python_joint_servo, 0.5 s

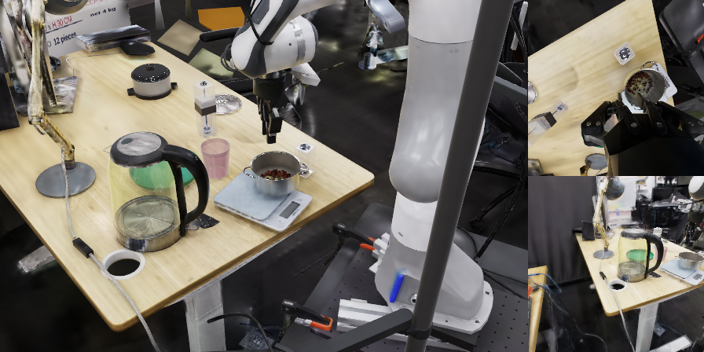R joints -1 6 -24 -140 7 145 -76, 436 -211 137, 0 0 -100, -71 71 0, 39. Camera -153 853 905, 40 -70 -59, -87 -49 -1
arm.servo_j([-0.018, 0.111, -0.424, -2.446, 0.115, 2.526, -1.332])
arm.gripper.move(0.039)

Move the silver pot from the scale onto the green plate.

arm.servo_j([-0.029, 0.148, -0.423, -2.426, 0.146, 2.539, -1.366])
arm.gripper.move(0.040)
